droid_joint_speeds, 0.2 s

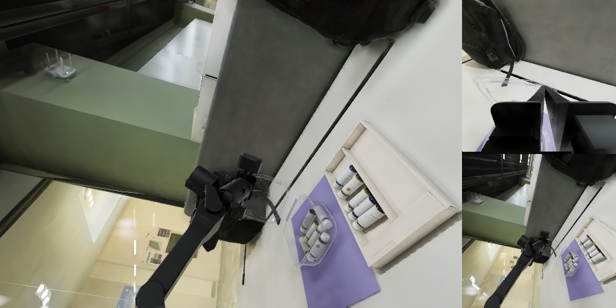R joints 2 141 119 -8 -19 -11, 671 76 220, 81 34 -48, 39 -92 0, 0. Camera 195 -382 390, 78 61 -13, 5 -28 -96

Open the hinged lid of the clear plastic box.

[0.04, 0.40, 0.63, -0.22, 0.04, 0.02, 1.00]
